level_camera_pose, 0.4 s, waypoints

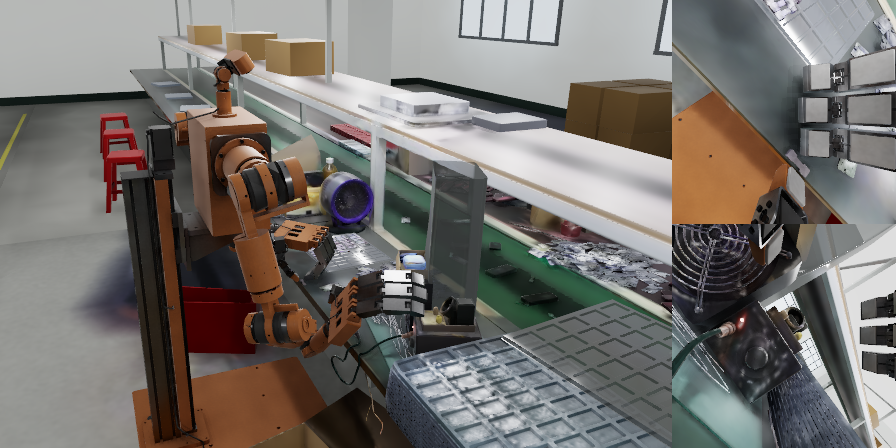R 158 717 1378, 88 33 34, -37 2 93, 114, tips -129 -30 147, -226 -162 111, -204 -195 108, -176 -221 95. L -108 845 1799, -16 99 4, 88 12 46, 28, tips -132 65 124, -123 95 120, -99 122 121, -78 149 111. Camera 860, 0 34 94, 100 0 0
R540679595588533534463502593114t500500500i500500500m500500500r500500500 L473711700484599504588512546028t500500500i500500500m500500500r500500500

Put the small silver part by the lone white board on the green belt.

Ri501501501 L474712701508598518584483551027t500501499
